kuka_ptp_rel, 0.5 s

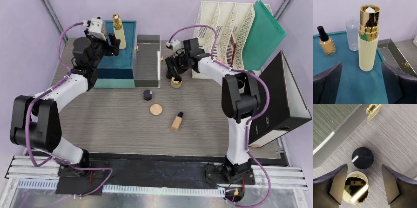R joints 21 124 94 -16 -18 -18, 499 -68 68, 51 52 -69, 72 -70 0, 62. L joints -9 89 57 32 5 -1, 491 218 263, 97 -24 0, -24 -97 2, 66. Camera -128 7 834, 48 1 -88, 4 -100 1

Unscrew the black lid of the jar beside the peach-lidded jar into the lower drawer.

R: PTP_REL {A1 0.56, A2 2.65, A3 0.39, A4 2.75, A5 0.49, A6 0.24}
R: GRIP(61.7)
L: GRIP(66.2)
